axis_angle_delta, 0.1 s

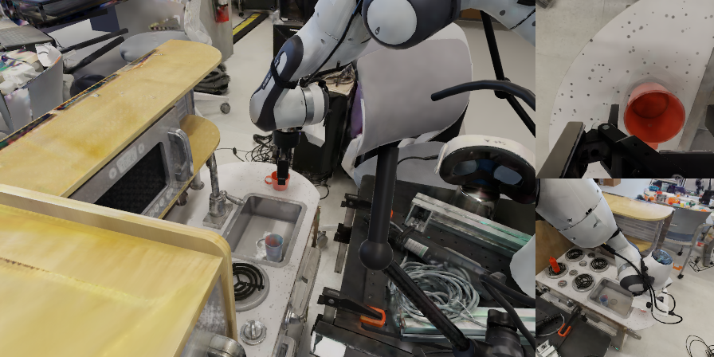R 576 -319 46, 2 0 -100, -22 97 0, 80. Camera 315 546 698, 27 -76 -59, -94 -34 0

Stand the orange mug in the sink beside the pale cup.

position: 0.8 -0.3 -1.3; rotation: -0.03 -0.76 -0.65 0.7; gripper: 8.0
